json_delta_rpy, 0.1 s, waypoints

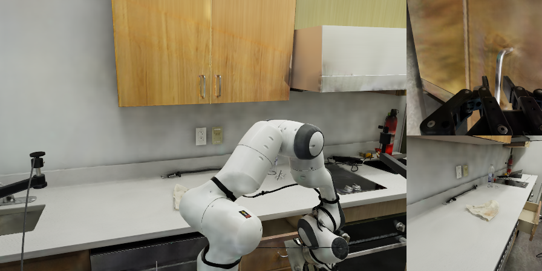R 355 -412 75, 77 8 -63, 63 7 77, 26. Camera -676 157 890, 96 -17 -24, -17 -98 0

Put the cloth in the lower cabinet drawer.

{"arm": {"position": {"x": -10.5, "y": 0.8, "z": 11.9}, "rotation": {"roll": 0.2, "pitch": 0.6, "yaw": 0.2}, "grip": 0.32}}
